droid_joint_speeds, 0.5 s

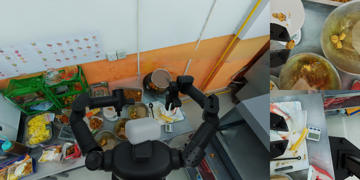R joints -100 -46 106 -74 -15 -69 94, 410 -260 194, -22 -2 -97, -10 99 0, 19. L joints 78 146 74 -110 54 81 -39, 415 170 120, -5 8 -100, -99 -15 3, 16. Camera -114 29 1268, 56 -1 -83, -2 -100 -1

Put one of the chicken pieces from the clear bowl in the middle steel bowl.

[0.00, 0.00, 0.00, 0.00, 0.00, 0.00, 0.00, 0.79, -0.16, 0.26, -0.42, 0.69, 2.67, -0.36, 2.47, 0.88]
